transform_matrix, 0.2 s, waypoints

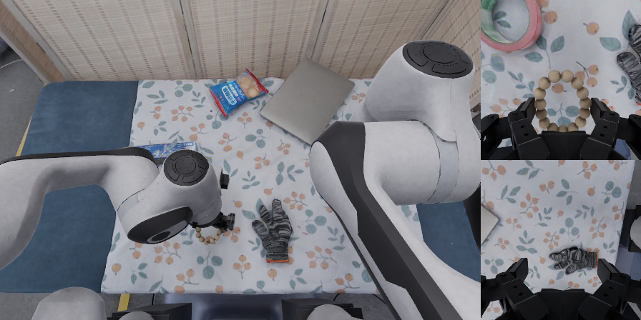R 325 -242 300, -3 1 -100, -100 -4 3, 85. L 267 51 114, -9 0 -100, -19 -98 2, 67. Camera 120 -34 868, 40 0 -92, -3 -100 -1
right matrix: 0.036 -0.999 -0.031 0.325 -0.999 -0.036 0.008 -0.242 -0.009 0.031 -0.999 0.300; gripper: 0.085
left matrix: 0.977 -0.191 -0.092 0.267 -0.192 -0.981 -0.004 0.051 -0.090 0.022 -0.996 0.114; gripper: 0.067

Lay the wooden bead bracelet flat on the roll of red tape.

left matrix: 0.972 -0.217 -0.092 0.307 -0.217 -0.976 0.014 0.071 -0.093 0.006 -0.996 0.116; gripper: 0.027
